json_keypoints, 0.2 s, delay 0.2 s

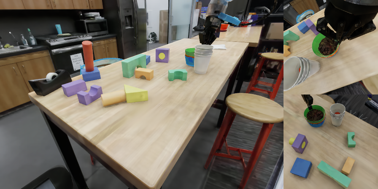R 533 -381 70, 4 24 -97, -18 -95 -25, 3. Camera 151 420 262, 66 -57 -49, -67 -74 -4
{"arm": {"points": [528.8, -410.7, 186.1, 535.5, -370.5, 72.6, 531.4, -392.1, 67.0]}}

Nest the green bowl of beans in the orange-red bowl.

{"arm": {"points": [528.3, -409.7, 187.0, 535.2, -369.4, 73.6, 531.1, -390.9, 67.9]}}
